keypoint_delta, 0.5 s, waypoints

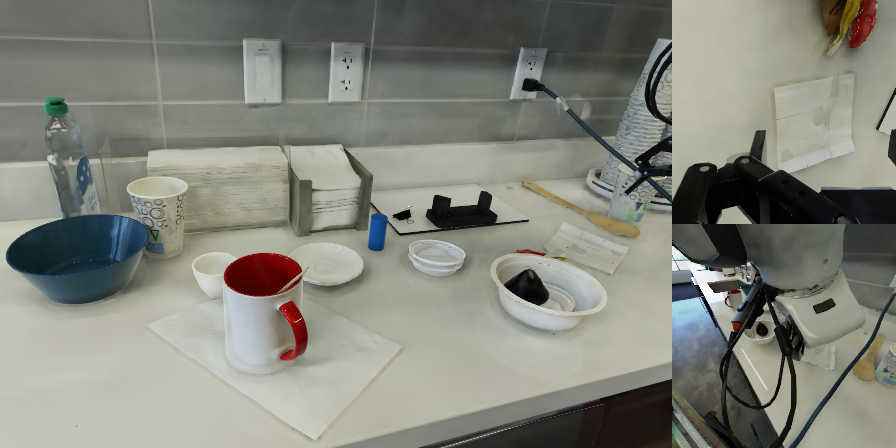R 512 280 647, -33 89 33, -63 -46 62, 84. Camera 401, 3 45 89, 100 -6 0

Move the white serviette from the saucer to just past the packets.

R500496496498499500498498500
